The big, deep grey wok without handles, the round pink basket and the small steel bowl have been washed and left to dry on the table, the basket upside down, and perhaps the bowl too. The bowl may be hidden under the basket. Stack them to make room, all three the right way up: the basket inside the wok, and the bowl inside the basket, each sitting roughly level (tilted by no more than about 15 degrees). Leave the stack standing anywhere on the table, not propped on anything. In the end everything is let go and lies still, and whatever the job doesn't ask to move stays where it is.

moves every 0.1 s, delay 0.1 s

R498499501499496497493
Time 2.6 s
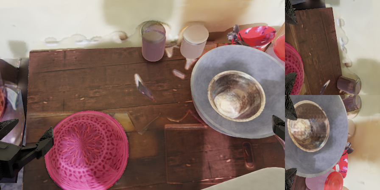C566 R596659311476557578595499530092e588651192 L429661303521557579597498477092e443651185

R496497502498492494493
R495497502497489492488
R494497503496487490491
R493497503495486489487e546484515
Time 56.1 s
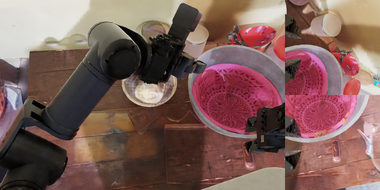C566 R567660290502599514488514402026e625556262 L538659348550572547576488437041e448623270

L505502502501499500500
L504502503502498500500e496495503
L504503502e495494503
L501505503501498502500
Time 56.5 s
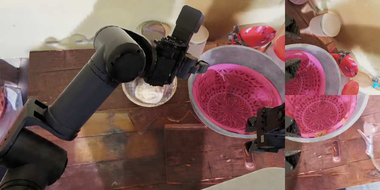C566 R567660290502599514488514402026e625556262 L540660349550571549578488438041e448622270

L501502503
L502500500
Le496496502
Le496496502
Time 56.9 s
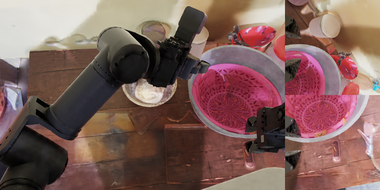C566 R567660290502599514488514402026e625556262 L541660349549571550579489439041e449622271

L497500502
L498500501
hold
hold
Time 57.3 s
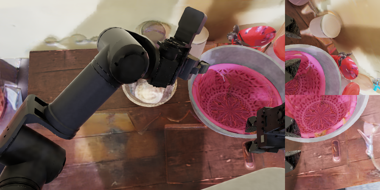C566 R567660290502599514488514402026e625556262 L540661350548572551579490440041e448621271

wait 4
L504507506500500500493
L506514510500500500493
L506517509500500500494
L504511505
L504509504499500500493
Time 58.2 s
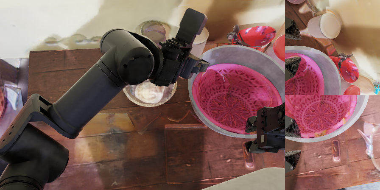C566 R567660290502599514488514402026e625556262 L542665353548571551579490440034e450620272

L505508504499500500494e501493505
L504508504500500500495e499492505
L501508503
L500507503
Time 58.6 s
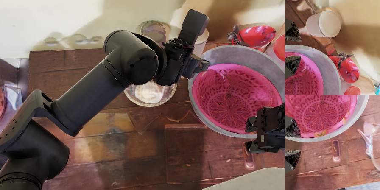C566 R567660290502599514488514402026e625556262 L544668355548571551579489440029e450619273

L502505503
L503504502
L503504502
L503504502e501494504
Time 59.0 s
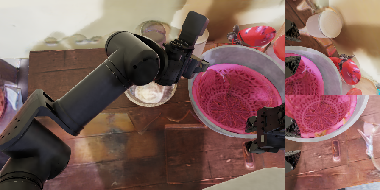C566 R567660290502599514488514402026e625556262 L544670356548571551579490440028e451618273

L502502501500501500472e500494503
L499502501500501501472
L498502501500500501480
L500501500500500500492
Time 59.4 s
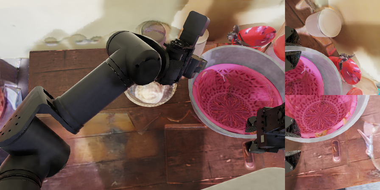C566 R567660290502599514488514402026e625556262 L545670356549571551579490439008e451617274

L500501500500500500492
L500501500500500500492
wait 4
R500509503
R500518507
R501514503
R501510500
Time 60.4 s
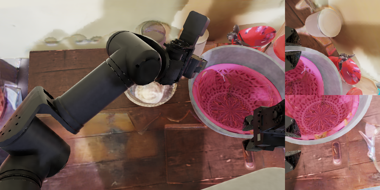C566 R567663291502599514489514402026e624557263 L545670356549571551579490439008e451617274

R500510501
R501512501e498499502
R501512500e498498502
R503510502
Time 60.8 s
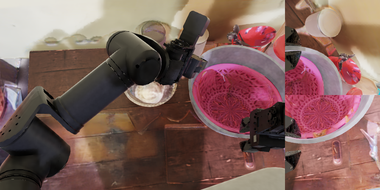C566 R567667292501599514489514402026e623558264 L545670356549571551579490439008e451617274

R502509502
R501506500
R501506500
R501508500
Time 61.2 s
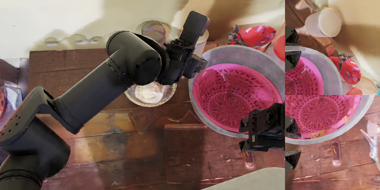C566 R567669292502599514489514402026e623559265 L545670356549571551579490439008e451617274

R501510500
R500500500
R500500500
R500502501
hold
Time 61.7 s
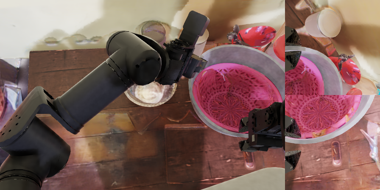C566 R567669292502599514489514402026e623558265 L545670356549571551579490439008e451617274

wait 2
R500499500 L500500499500500500526
R500496500 L500500499500500500526
R500492499 L497492497500500500522
R500489499 L494483496500500500509
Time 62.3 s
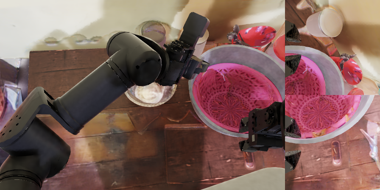C566 R567668292502599513488513402026e622558265 L545671355548572550579490439027e450617274

R499487499 L489473494
R500487499 L484467492
R500490500 L486472495
R500491499 L482478494
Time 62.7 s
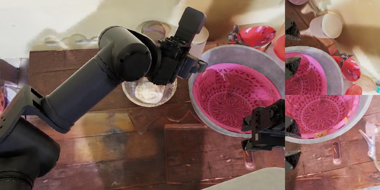C566 R567664292502599513488514402026e623555263 L539661351548572550579490439033e444616273

R499490499e500488494 L476479490e473496495
R499489499e499486494 L472479491e471496494
R501489499 L469482492
R501489498 L468485491
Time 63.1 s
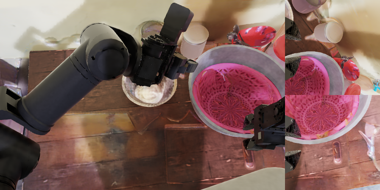C566 R567660291502599514488514402026e623552262 L530655347548572550578490439033e436615271

R500489498 L466488490
R499492500 L479492494
R491495505502497502500 L478493495
R484496508503496503500 L473493491
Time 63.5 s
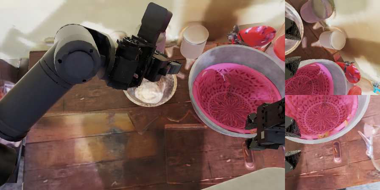C566 R566657291501599514489514402026e622550261 L519652343548572550579490439033e426615267

R480497509502496503500e490493505 L464493491
R487498505501497501500e492493504 L478495494e485503488
R486498509502497501500 L478496494e486504487
R478498512503496502500 L473495491
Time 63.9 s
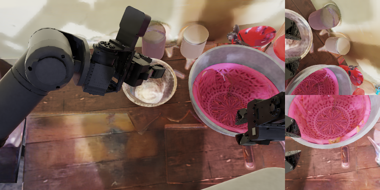C566 R559656295497598517494517402026e619548263 L508651339548572550578490439033e416614261

R472498514503494503500 L464496491
R482499508501496502500 L477497495
R481500508501497502506 L477498494
R473501513502495502506 L472498491
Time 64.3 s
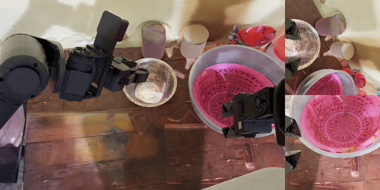C566 R550656299493598519499519402027e614548267 L497650335549572549578489438033e408613254

R468501516503494502505 L462499492
R481501509502496501500 L477498496
R480503509502496501500 L477499495
R473504513503495501500 L473499491
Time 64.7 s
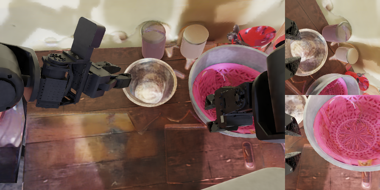C566 R541656304490597522506523403032e607548272 L487650332549572549578489438033e401610246

R467505515503494501500 L462500491
R480503510502496500500 L477499495
R481506509501496500500 L477501494e489496481
R475509513502494499500e479511513 L473501491e486492474
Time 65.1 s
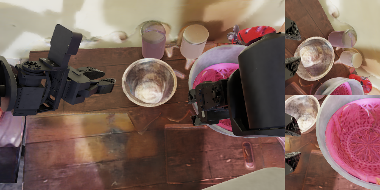C566 R531658310488596525512527404032e599549277 L476651329549572549578489439033e394606238

R469511514503493499500 L463502491
R481507507501496500500 L478500495
R484510507501496499500 L478502493
R482513512503495498500 L476501491
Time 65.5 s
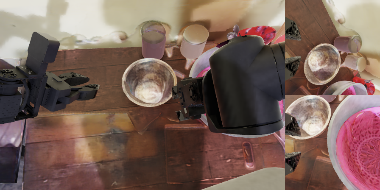C566 R521662315487595528520530407032e591552281 L465652325549571550578489439033e389601229

R482515509502494498500 L470503492
R488512507501496499500 L479502494
R492511506501497498500 L484502494
R495510504501497498500 L487501495
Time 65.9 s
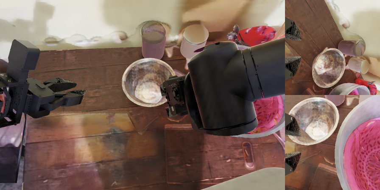C566 R515666319487595529527532409032e584555283 L456654323549572550579489439033e385593221

R496509503501497499500 L488501496
R497508503501498499500e497511504 L491501497
R497506502e497511504 L493500498
R496505500500499499500 L494500498
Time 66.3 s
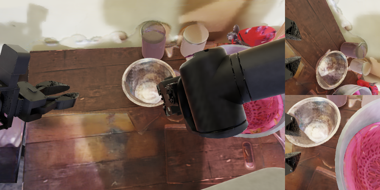C566 R514669320488594531530533411032e582557284 L452654321548572550579489439033e384589218

R497503501 L495500498
R498504501 L495500498
R499504502501499499500 L495500498
R499504502 L496500499
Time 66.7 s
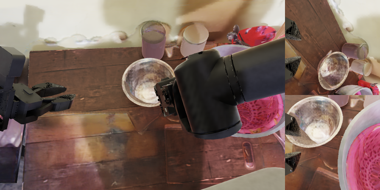C566 R513671320488594531532533411032e580559285 L450655320548572550579490439033e383585217

R499502501e502508502 L498499500
Re504508502
L500498501
L500498501
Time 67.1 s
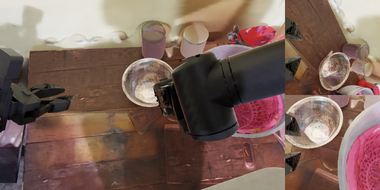C566 R512671321489594532533534412032e580561286 L449655320548572550579490439033e383584216

L500498501
hold
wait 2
R502512503
R504522505
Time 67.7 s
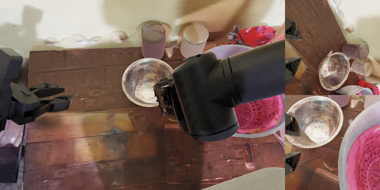C566 R512672321488594532533534412032e580562286 L449655320548572550579490439033e383584216

R506523504
R502519504
R498515505
R499514504e500516503
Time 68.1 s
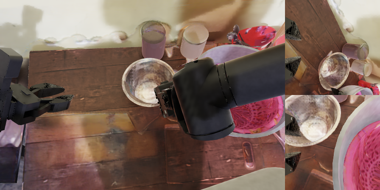C566 R513680323489594531532533411032e580567287 L449655320548572550579490439033e383584216

R499511503e502515502
R499509501
R499506503
R499505503
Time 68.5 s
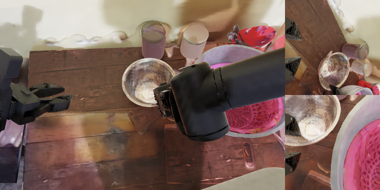C566 R513684324488594531532534412032e580571288 L449655320548572550579490439033e383584216

R499506501
R499507501
R499507502e502511501
R500505502e504511501
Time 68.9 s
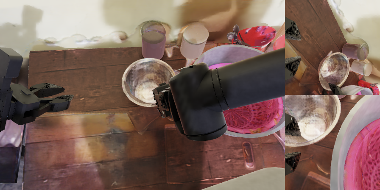C566 R513686325489594531533533412032e579573288 L449655320548572550579490439033e383584216

R499502500499500500468
R500500501500500500468
R499499502501500501478
hold
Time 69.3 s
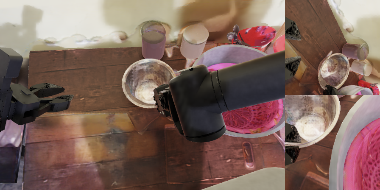C566 R513687325489594531533533412003e580575288 L449655320548572550579490439033e383584216

hold
hold
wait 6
R501486500501500500498
R503472501503500501498
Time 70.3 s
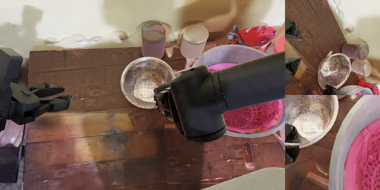C566 R513686325488594531533533412002e581574288 L449655320548572550579490439033e383584216

R505458504505500503498
R509453503505501503498
R516449502504502502498
R520448501504502502498
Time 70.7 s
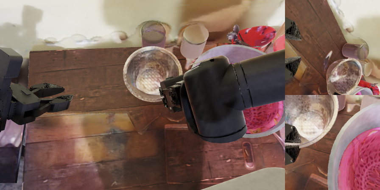C566 R517668325486592537530539413002e590565284 L449655320548572550579490439033e383584216

R528450500503504502498
R533454498501505501498
R534466498500506500498
R532476497499506500498
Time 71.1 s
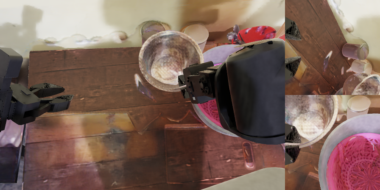C566 R528652324486591539525541412002e601556278 L449655320548572550579490439033e383584216

R532482495497506500498
R521488498499504499498
R524496497498505498498
R531500492495507498498
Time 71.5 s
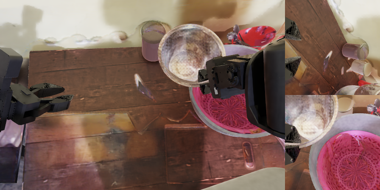C566 R539645322490592537518538409002e610552272 L449655320548572550579490439033e383584216

R536501493494508498498
R523500495496505499498
R518505496497505499498
R517509495496505499498
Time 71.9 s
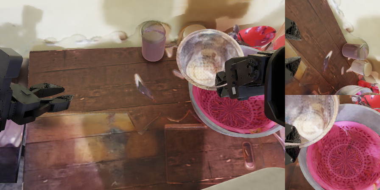C566 R549646319494595532510532406002e615552269 L449655320548572550579490439033e383584216

R516510496495504498498
R514508497496504498498e501497498
R511506498498503499498
R508504499498502499498
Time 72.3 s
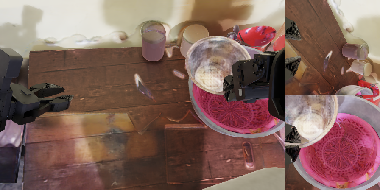C566 R554649317497596527506527404002e616552268 L449655320548572550579490439033e383584216

R507504499498502499498
R506503499
R507503499499502500498
R507504499498503499498
